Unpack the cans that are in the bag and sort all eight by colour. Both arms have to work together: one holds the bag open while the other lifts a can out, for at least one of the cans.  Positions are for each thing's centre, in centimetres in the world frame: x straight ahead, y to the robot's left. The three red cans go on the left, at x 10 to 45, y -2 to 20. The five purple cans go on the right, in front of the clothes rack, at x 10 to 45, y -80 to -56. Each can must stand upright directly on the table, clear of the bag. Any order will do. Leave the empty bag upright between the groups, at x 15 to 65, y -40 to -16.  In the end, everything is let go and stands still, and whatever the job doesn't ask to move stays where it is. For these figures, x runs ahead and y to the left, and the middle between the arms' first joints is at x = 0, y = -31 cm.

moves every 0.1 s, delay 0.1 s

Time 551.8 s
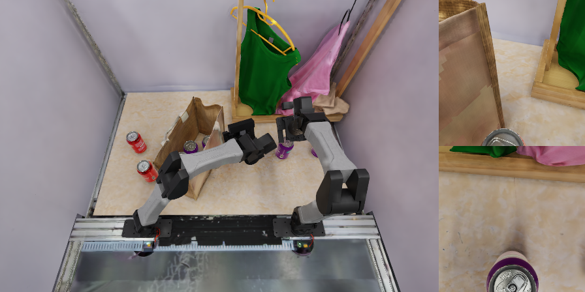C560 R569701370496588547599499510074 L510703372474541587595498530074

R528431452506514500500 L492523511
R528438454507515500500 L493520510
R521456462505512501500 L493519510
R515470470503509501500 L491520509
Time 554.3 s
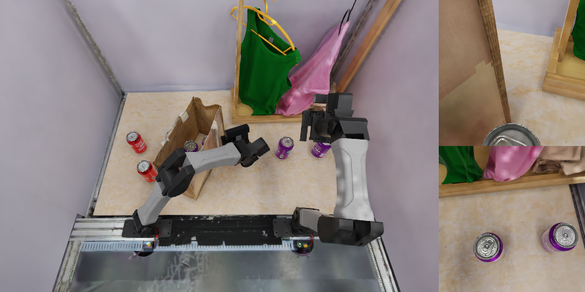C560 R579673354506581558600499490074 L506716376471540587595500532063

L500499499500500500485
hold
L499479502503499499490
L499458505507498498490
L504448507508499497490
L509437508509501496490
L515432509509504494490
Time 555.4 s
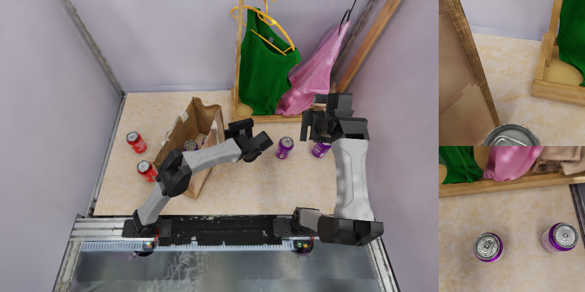C560 R579673354506581558600499490074 L510708378476542587597501526062

L506453502506503496490
L502457501507501497490
L502457502507500496490
L502457502508499495490
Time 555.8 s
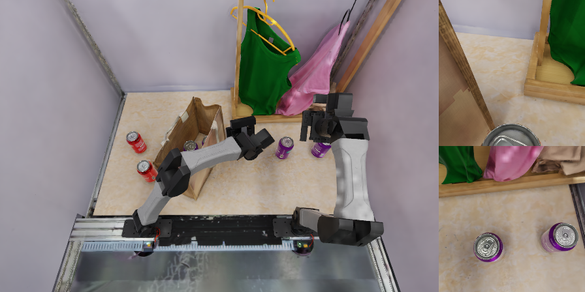C560 R579673354506581558600499490074 L512706378479544587597501523062

L502457503508499495490
L501460503508499495490
L498467501507499497490
L497474500506499498490
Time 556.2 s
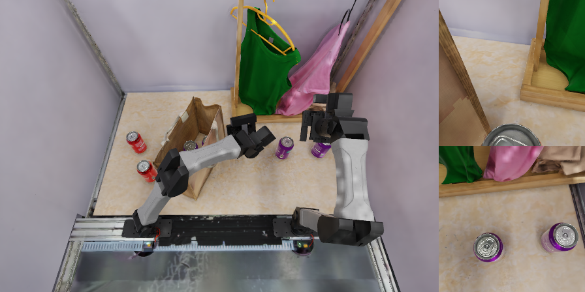C560 R579673354506581558600499490074 L513701378481543588598498522062

L498482500505499499490
L500492500
hold
L502504500
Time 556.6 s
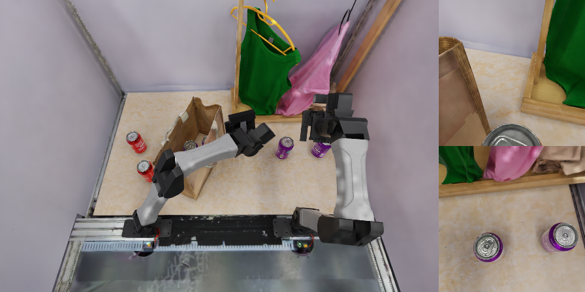C560 R579673354506581558600499490074 L512695379480539590597496523062

L502505500
L502504500
L502504500
L501504501
L501504501
L501504501
L501504501
L501504501
L503495500499503501490
L505486499498506502490
L507465497498509501490
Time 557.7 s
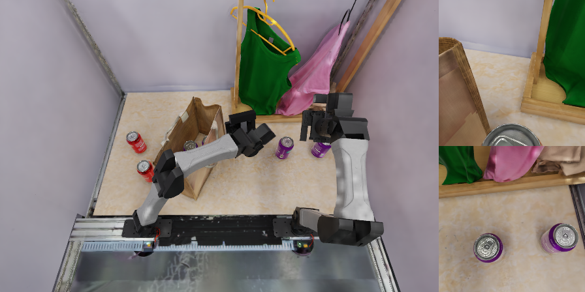C560 R580673354506581559600499490074 L512695378480538590598498522062

L509444496498512498490
L504425491498515495490
L496416485498517495490
R489498501499495500500 L481409480497518496490
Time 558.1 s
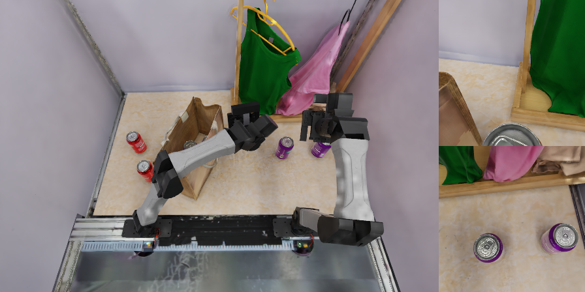C560 R580673354506581559600499490074 L515681379489538592599495513062

R478496502498491499500 L472405479498518496490
R456489508497481499500 L458412480499517498490
R439487511495474498500 L447423481499516501490
R424488514494468497500 L431444487498512506490
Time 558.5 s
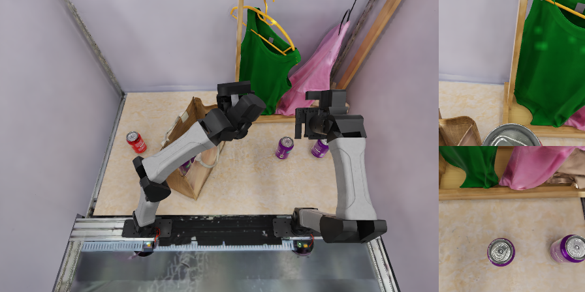C560 R571668357499578562600498503074 L508650373506535594599488498062

R417489513494465496500 L423457492498509508490
R414490512495464494500 L417475495496506508490
R414491512497464493500 L416490495495504509490
R413495511500464493500 L418506497494502508490
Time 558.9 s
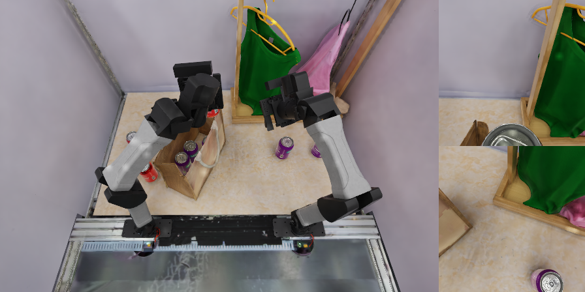C560 R542660365477577560591496541074 L481632372507531595599490496062

R413498511501463493500 L423515498494501507490
R421504509502467493500 L427524501496499504490
R426508508502470494500 L432524504499497501490
R446515501499477494500 L438531506501495499490
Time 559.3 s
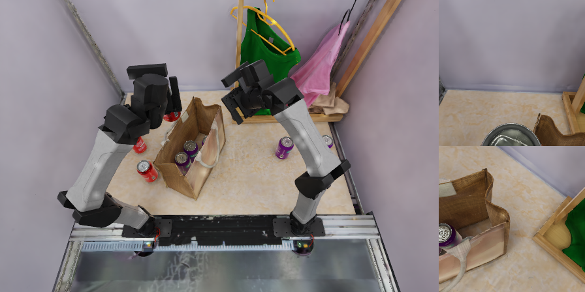C560 R513655372459573555571488569074 L448636369494537593600499507062

R461517499498483495500 L443534508504495497490
R481518494496490495500 L449544509505495496490
R493516493495493495500 L453550510505494496490
R497514492495495496500 L458553512507495496490
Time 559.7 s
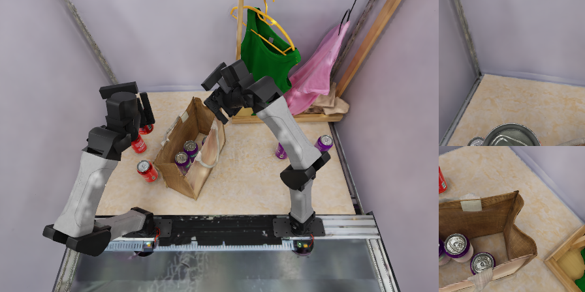C560 R501656375453572552561484578074 L422651366477539589597502524062

R497514493495496496500 L460553514509495496490
R497515493494496496500 L461556513510494496490
R497514493494496496500 L462555513511494497490
R497514493495496497500 L468552513511496497490
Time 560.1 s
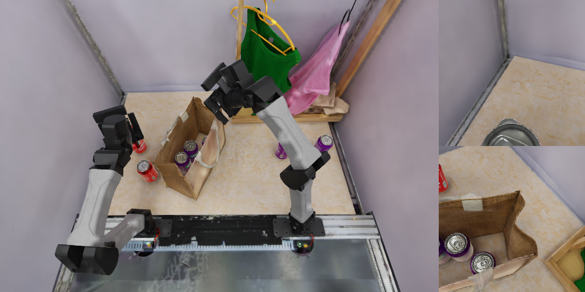C560 R501657374453572551560484579074 L404676363462542583592503540062

R498511494496497497500 L473549514511497497490
R499507496497499498500 L482542515511499498490
R500504498 L487537516511501498490
L495530516510503498490
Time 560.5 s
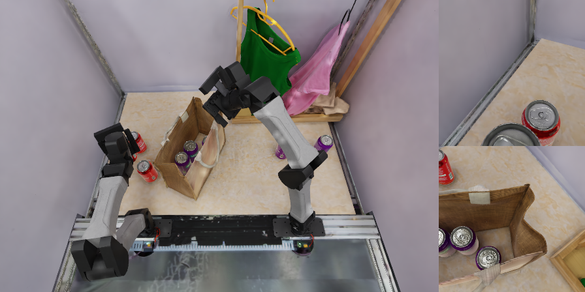C560 R500659373453575546557485581074 L393698361453543577586503551062

L499528515508504498490
R500498501 L504524515507505498490
R500498501 L505522514506505498490
R500498501 L505522510504505498490
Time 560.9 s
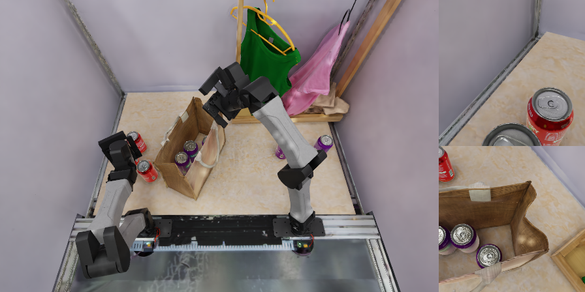C560 R501660373454576546557486581074 L392708361452541577585502552062

R500498501 L506522507502505497490
R500498501 L506516507502506497490
R500498501 L506510508502506497490
L506505509503505497490
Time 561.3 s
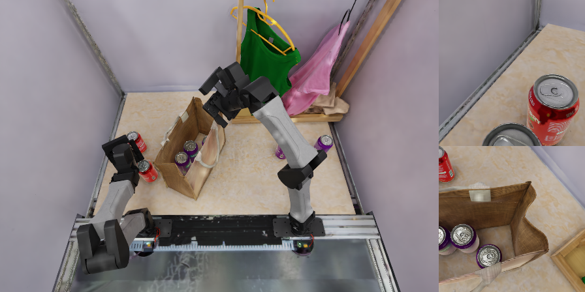C560 R501660373454576546557486581074 L392714360452542577585502552062

L505503509503505498490
L505504508502505498490
L506505508502505497490
L505505506502505497490
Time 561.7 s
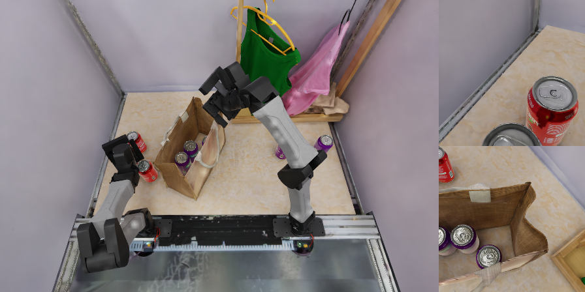C560 R501660373454576546557485581074 L392714361453542578586502552062

L504503504502504498490
L503501503
L502499502
hold
